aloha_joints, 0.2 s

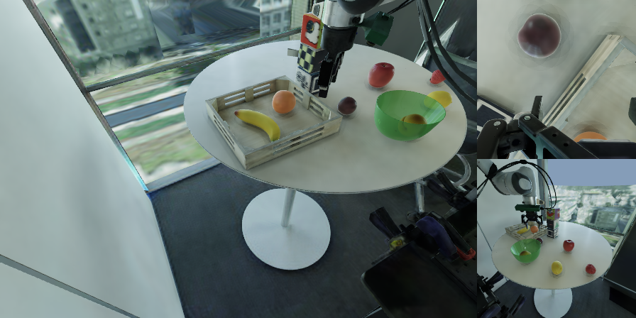R joints 3 18 4 -117 -1 135 -25, 583 74 96, -3 0 -100, -55 83 1, 87. Camera 162 535 449, 63 -26 -73, -45 -89 -7
[0.051, 0.315, 0.074, -2.050, -0.013, 2.356, -0.433, 0.99]

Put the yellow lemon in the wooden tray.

[0.021, 0.185, 0.056, -2.227, 0.004, 2.424, -0.444, 0.98]
